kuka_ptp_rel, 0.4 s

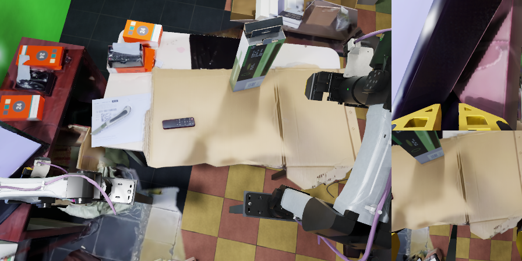R joints -13 78 97 -84 -6 -11, 274 -327 500, 44 1 -90, -2 -100 -2, 93. L joints 98 167 48 75 41 90, 57 650 2, 57 64 -52, 10 -68 -73, 10. Camera -43 -13 1088, 29 2 -96, 10 -100 1

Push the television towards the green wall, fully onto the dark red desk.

L: PTP_REL {A1 -0.43, A2 -1.26, A3 -0.23, A4 1.50, A5 0.02, A6 0.24}
L: GRIP(9.6)
